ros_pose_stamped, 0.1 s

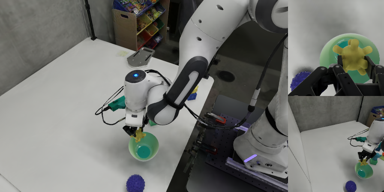R 484 165 160, -1 3 -100, -38 -93 -2, 42. Camera 257 523 892, 32 -58 -75, -88 -47 0
pose: {position: {x: 0.4845, y: 0.1652, z: 0.1601}, orientation: {x: -0.981, y: 0.191, z: 0.008, w: 0.012}}
gripper: {position: 0.0417}

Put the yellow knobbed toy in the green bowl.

pose: {position: {x: 0.4572, y: 0.1692, z: 0.1668}, orientation: {x: -0.989, y: 0.150, z: -0.013, w: 0.014}}
gripper: {position: 0.0014}
